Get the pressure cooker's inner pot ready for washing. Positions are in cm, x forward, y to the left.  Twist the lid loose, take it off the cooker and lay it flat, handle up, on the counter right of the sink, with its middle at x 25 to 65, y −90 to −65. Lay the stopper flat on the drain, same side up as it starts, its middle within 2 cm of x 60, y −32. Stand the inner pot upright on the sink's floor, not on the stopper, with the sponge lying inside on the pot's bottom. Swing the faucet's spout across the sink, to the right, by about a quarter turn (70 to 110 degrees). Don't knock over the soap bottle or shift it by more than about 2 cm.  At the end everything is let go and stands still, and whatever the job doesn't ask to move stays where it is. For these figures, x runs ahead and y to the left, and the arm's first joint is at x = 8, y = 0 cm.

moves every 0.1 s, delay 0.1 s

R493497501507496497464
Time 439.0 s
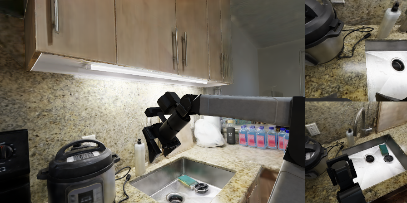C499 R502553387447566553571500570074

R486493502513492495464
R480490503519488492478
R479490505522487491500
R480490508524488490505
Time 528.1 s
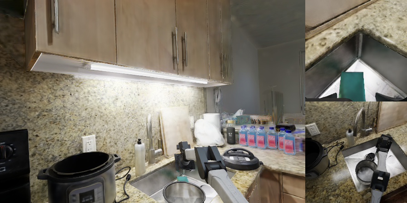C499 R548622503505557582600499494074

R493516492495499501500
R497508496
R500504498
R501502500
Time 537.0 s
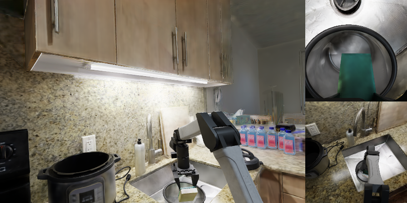C499 R535606418503599511600496504061

R489520513509500504500
R490524513508500504500
R490525513506500503500
R490523512505500503500
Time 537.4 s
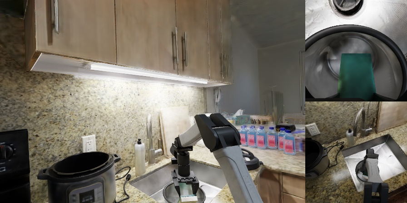C499 R534615419502599515600498504061

R491522511504500502500
R492517509503500502500
R492514509503500502500
R493509507503500502500
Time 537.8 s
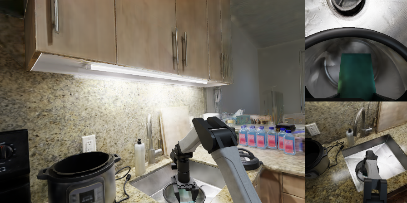C499 R534623421501599517600498504061

R493508505502500502500
R494507504
R494508505
R494508504
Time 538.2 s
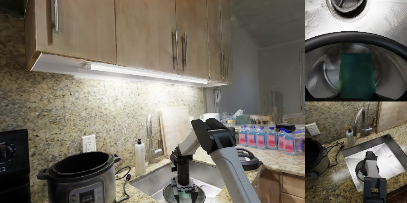C499 R533625422501598518600498504061

R494508503
R494507503
R495506503
R495505502
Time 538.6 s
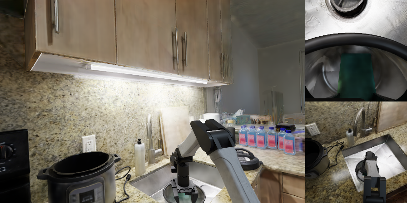C499 R533627422501598518600498504061

R495504502
R495504502
R495504502
R495504502
R495504502
R496503501
R496503501
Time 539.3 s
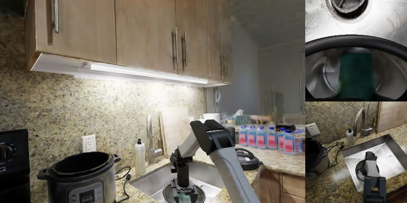C499 R533627423500598518600499504061

R497502500
R498502500
R498501500
hold
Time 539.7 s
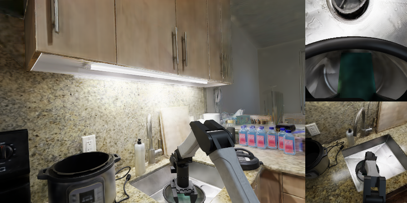C499 R532628423500598519600499504061

hold
hold
hold
hold
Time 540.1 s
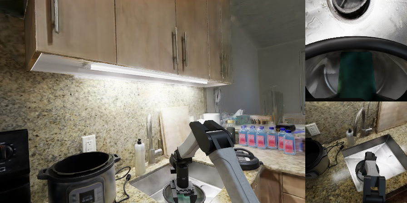C499 R532629423500598518600500504061

R500498500
R501498500
R500498500
R500498499
hold
R500498500
R501498500
hold
R501498500500500500514
R501498500500500500514
R501498500500500500508
R501498500
R501498500
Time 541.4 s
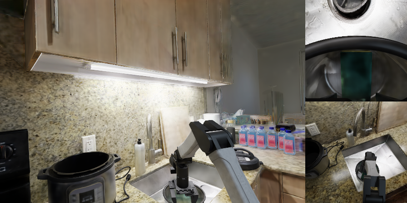C499 R532629423499598518600500504074

hold
R501498500
R501476500
R501453500
R501431501
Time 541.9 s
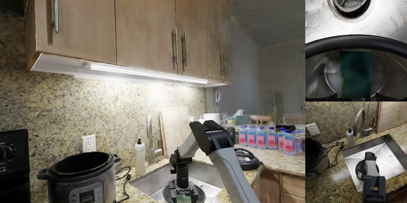C499 R532628422500599517600500504074

R500413504503500500500
R500429502504500500500
R501432497503500500500
R502436491501500499500
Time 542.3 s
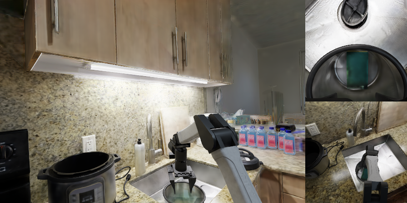C499 R531608426498598521600501504074

R496433496506499500500
R489426503515498501500
R485432506521498502500
R482440510524498502500
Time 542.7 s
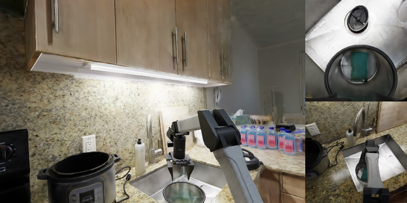C499 R528593426496596527600502507074

R483448516527499502500
R484454523529500502500
R484456525530500503500
R484455527531501503500
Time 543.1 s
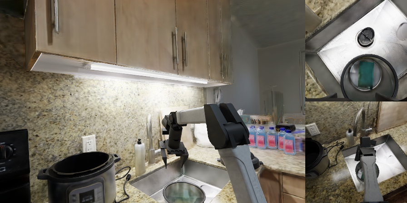C499 R521579428491588546599504512074

R483452528532501504500
R482449528533500504500
R482447528534500505500
R483446528534500505500
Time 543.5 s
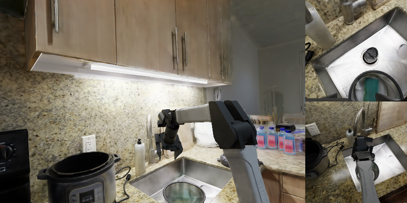C499 R514571434486574566599505516074

R484445527534500504500
R484443527535500504500
R483441525535500504500
R484440524535500505500
